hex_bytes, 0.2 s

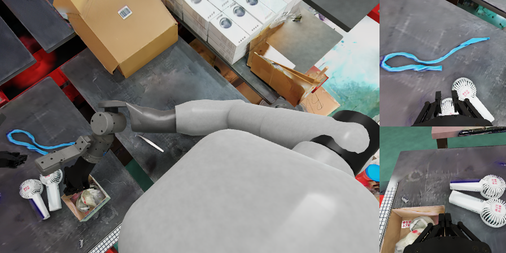R -352 724 49, -57 51 -64, -71 8 70, 2. L -492 691 147, 10 94 32, 95 0 -30, 18. Camera 816, 0 95 33, 100 0 0

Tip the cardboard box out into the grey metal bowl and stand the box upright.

7347966537828CA8CFFFF800800800800800800BBD
